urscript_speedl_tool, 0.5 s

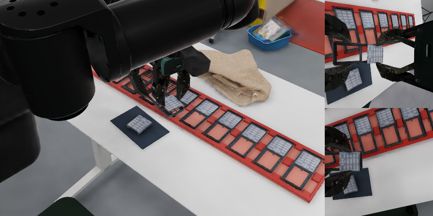R 23 676 779, 0 100 1, -84 1 -54, 47. L -16 700 839, 39 71 -58, -83 0 -56, 54. Camera 763, 0 67 74, 100 0 0

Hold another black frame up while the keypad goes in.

speedl(in_tool([-0.003, 0.000, 0.012, 0.00, 0.00, 0.00]), a=5) # right
rq_move(142) # right
speedl(in_tool([0.003, 0.000, 0.001, 0.00, 0.01, 0.02]), a=5) # left
rq_move(148) # left
